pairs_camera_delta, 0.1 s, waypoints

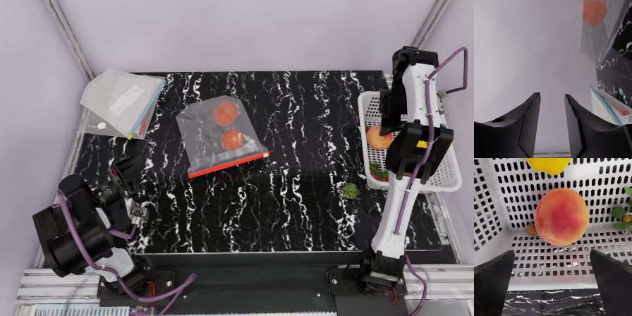R 458 -115 1029, 28 51 81, -18 86 -47, 87. L -265 8 913, 79 -52 32, -10 41 91, 30. Camera 941, 0 -51 -86

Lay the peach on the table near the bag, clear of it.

R: position x=-10 y=+9 z=-1 rotation rx=-2.7 ry=-2.1 rz=+1.0 grip=+1 | L: position x=+1 y=+1 z=-1 rotation rx=-0.2 ry=+0.0 rz=+0.4 grip=+1
